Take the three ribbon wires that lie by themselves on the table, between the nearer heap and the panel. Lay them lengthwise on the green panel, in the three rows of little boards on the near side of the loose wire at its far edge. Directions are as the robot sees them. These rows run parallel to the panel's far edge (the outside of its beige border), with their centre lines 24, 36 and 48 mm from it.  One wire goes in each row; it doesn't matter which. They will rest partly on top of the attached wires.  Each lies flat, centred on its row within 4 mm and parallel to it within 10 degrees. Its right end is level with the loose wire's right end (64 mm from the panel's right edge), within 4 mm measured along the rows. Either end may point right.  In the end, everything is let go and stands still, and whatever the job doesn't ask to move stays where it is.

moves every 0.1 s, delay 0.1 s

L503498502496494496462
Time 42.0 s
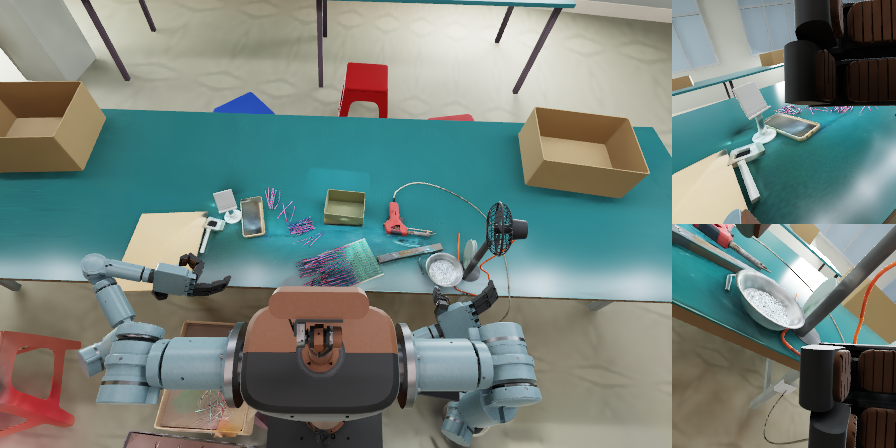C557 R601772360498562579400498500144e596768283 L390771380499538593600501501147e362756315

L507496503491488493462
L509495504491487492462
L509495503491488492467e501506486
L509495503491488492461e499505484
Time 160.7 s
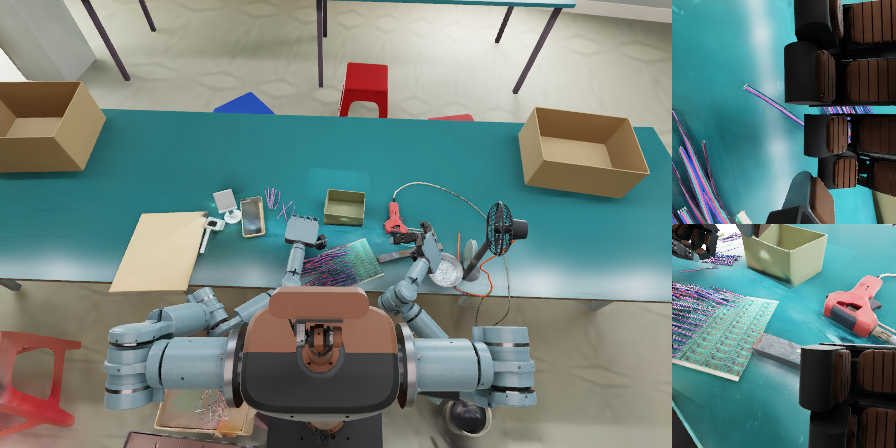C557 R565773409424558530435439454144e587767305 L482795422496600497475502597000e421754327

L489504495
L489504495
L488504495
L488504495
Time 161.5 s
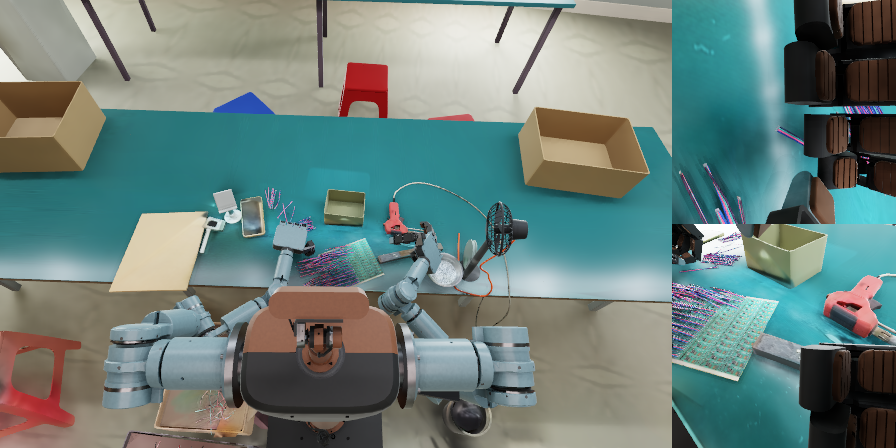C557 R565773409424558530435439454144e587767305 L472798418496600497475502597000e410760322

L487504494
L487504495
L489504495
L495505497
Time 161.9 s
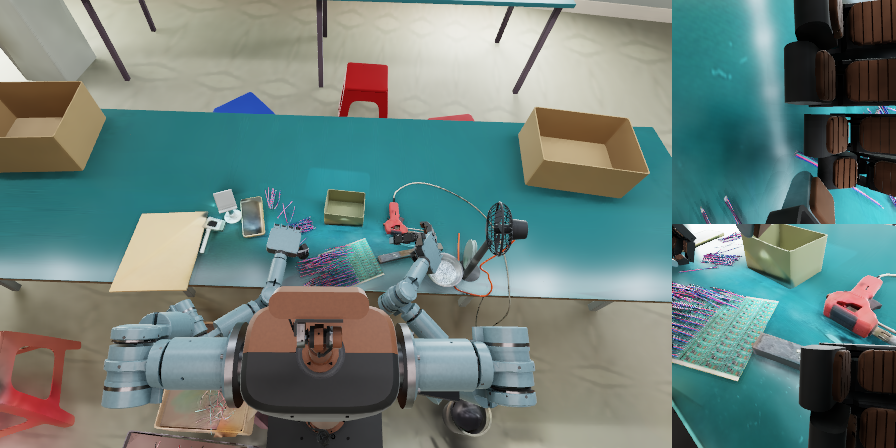C557 R565773409424558530435439454144e587767305 L467799415496600497475502597000e406761320

L499507500
L499507500
L499505500
L500504500
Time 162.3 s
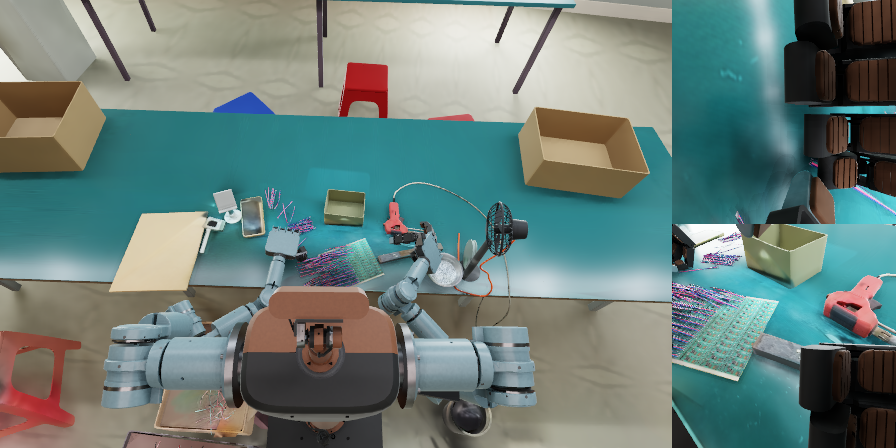C557 R565773409424558530435439454144e587767305 L466803415496600496475502597000e405762320

L500503500
L500503500
L500503500
L499503500
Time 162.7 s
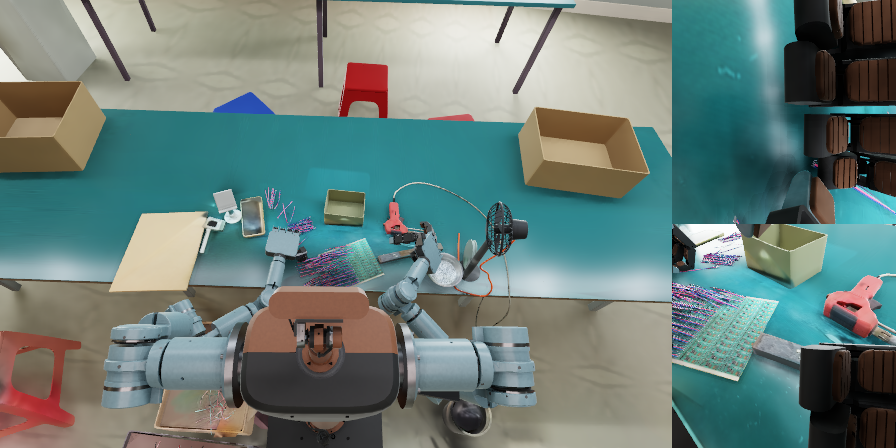C557 R565773409424558530435439454144e587767305 L466803415496600497475502597000e405762320

L500503500
L500502500
hold
L494502498500503500500
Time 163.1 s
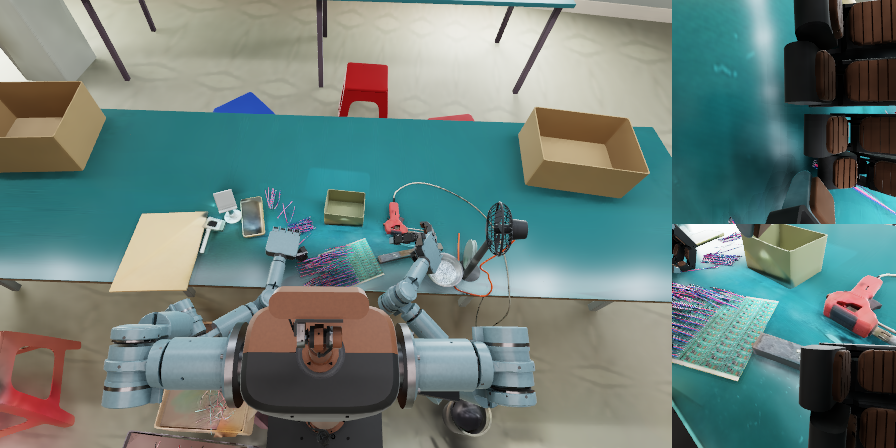C557 R565773409424558530435439454144e587767305 L466803416497600498474501597000e404761321

L488501496500506500500
L489501497500504501500
L490501497500504501500
L488501496499506500500
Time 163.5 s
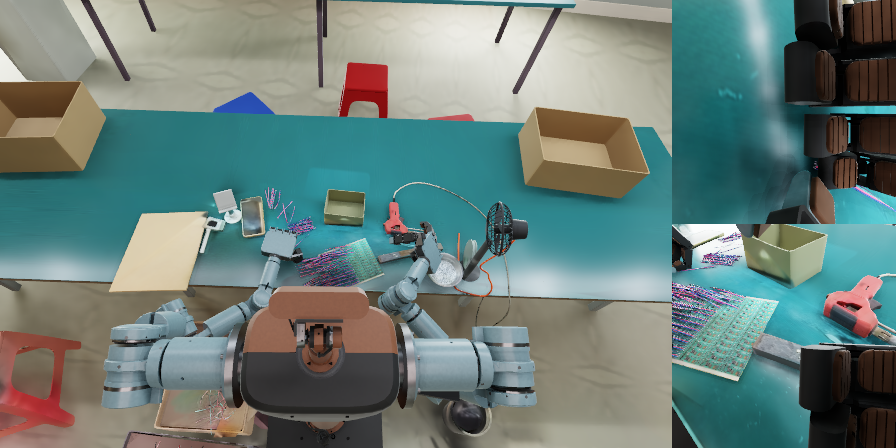C557 R565773409424558530435439454144e587767305 L463803414497600498481501598000e398762321

L490501498500504500500
L490501497500503501500
L488501494500505501500
L491501497500503500500
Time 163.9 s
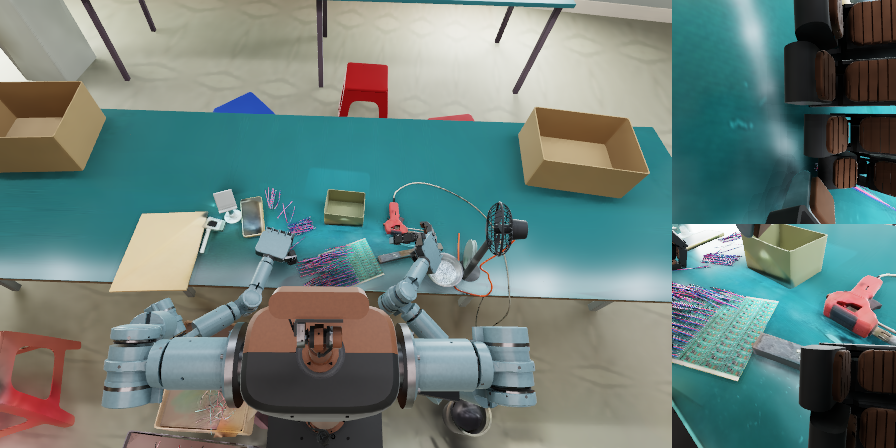C557 R565773409424558530435439454144e587767305 L458803412497600498489502599000e389761320

L490501496500502501500
L489500493500503500500
L492501496
L492501495
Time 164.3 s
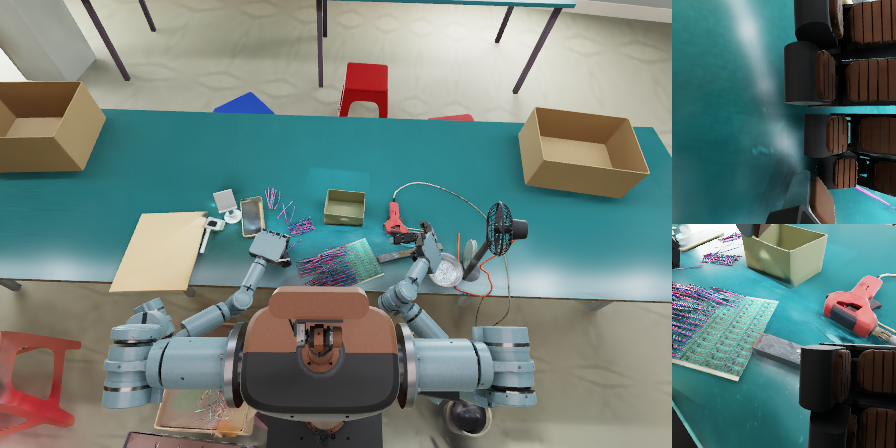C557 R565773409424558530435439454144e587767305 L455803411497600498492502600000e382760320

L491501491500501501500
L494501494
L494501494
L491501491
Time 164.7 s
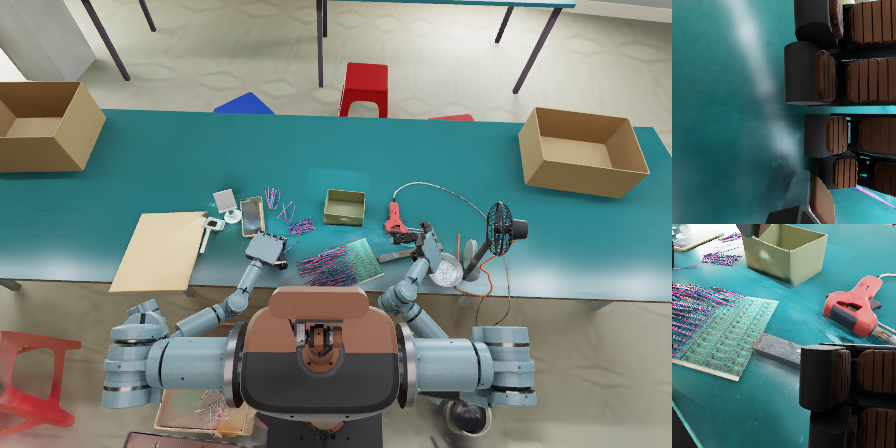C557 R565773409424558530435439454144e587767305 L452803408496600498493501600000e379759318

L494501494
L494501493
L492501489500499500500
L495501493e497503490
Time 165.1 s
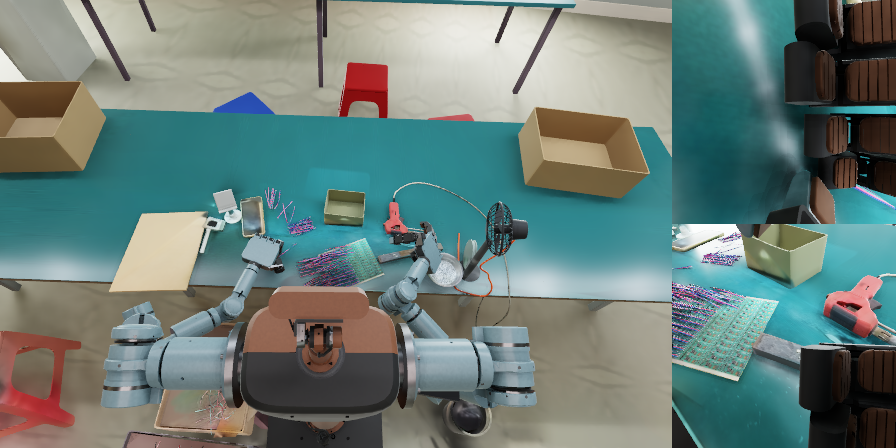C557 R565773409424558530435439454144e587767305 L449803404496600499493501600000e376759315

L495501493500499500500
L493501489500497500500
L495501491
L496501491499498500500
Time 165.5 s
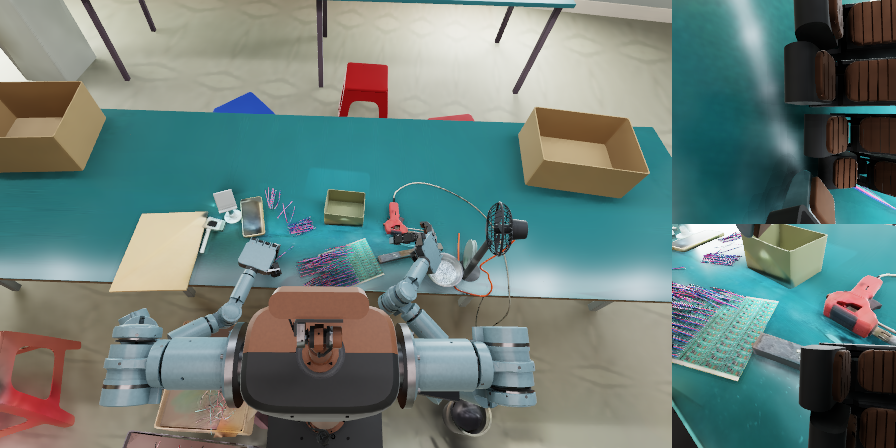C557 R565773409424558530435439454144e587767305 L447803401496600499490501600000e374760311

L494501489500497500500
L496501491
L496501491500498500500
L495500490500497500500
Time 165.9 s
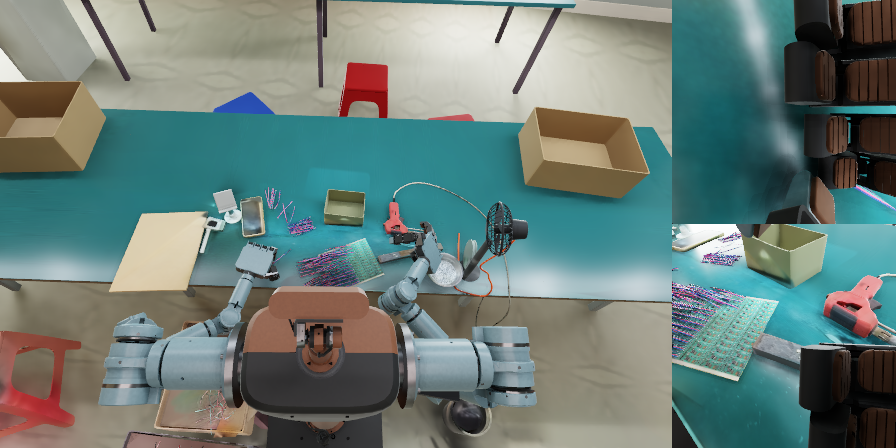C557 R565773409424558530435439454144e587767305 L444803397496600499486501599000e374761308

L496501491499497500500
L497501491499497500500
L497501491500497500500
L497501492
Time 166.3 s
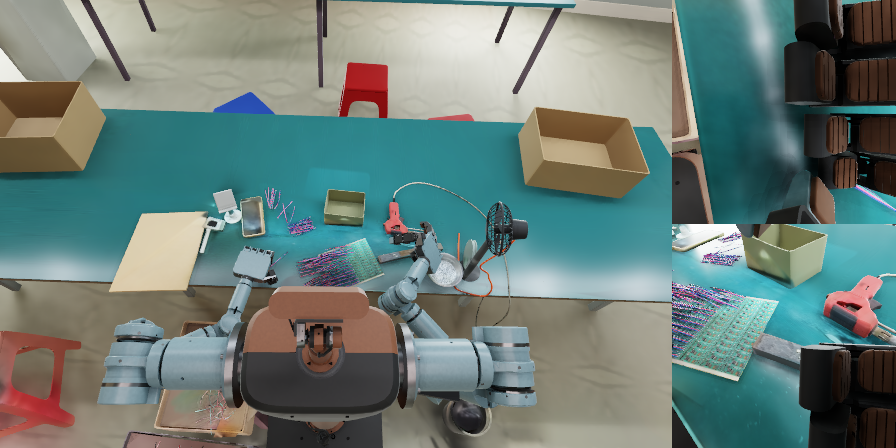C557 R565773409424558530435439454144e587767305 L443803394496600498482501598000e374762305

L497501493500498500500
L497501493500497500500
L498501493
L498501494499498500500
